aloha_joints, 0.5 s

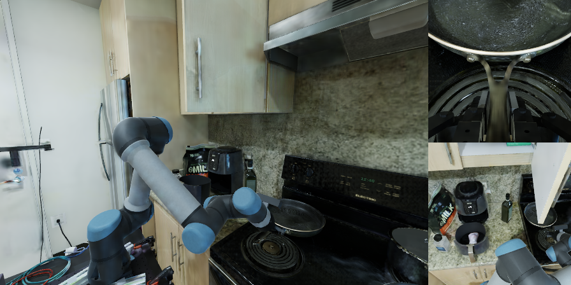R joints -244 -70 109 -146 -49 -65, 530 -404 113, 68 9 -72, 13 -99 0, 15. Camera -30 -754 568, 60 78 -15, 79 -61 -1
[-4.251, -1.223, 1.910, -2.555, -0.861, -1.133, 0.18]

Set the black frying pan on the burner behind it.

[-4.252, -1.222, 1.910, -2.555, -0.861, -1.133, 0.50]
